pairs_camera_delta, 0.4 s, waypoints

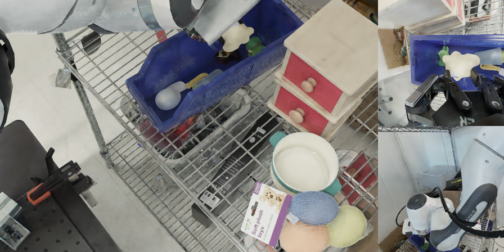R 80 -189 923, 38 30 88, -73 67 9, 45. Camera 885, 0 -45 -89

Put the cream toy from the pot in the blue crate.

position x=+51 y=+14 z=+87 rotation rx=+0.3 ry=+0.2 rz=-2.1 grip=-14
